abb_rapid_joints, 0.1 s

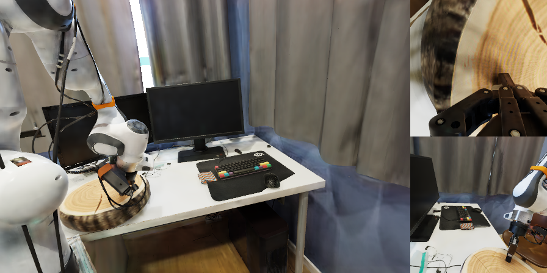R joints 24 6 18 -154 79 154 -51, 268 310 86, -15 49 -86, -28 81 51, 0. Camera 61 -472 533, 63 71 -32, 72 -68 -9
MoveAbsJ [24.1,6.2,18.2,-154.5,79.2,154.4,-51.5], vmax, fine, tool0;
g_MoveTo 0.4;

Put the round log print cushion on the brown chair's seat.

MoveAbsJ [20.1,2.8,14.0,-158.5,71.0,150.7,-52.0], vmax, fine, tool0;
g_MoveTo 0.0;
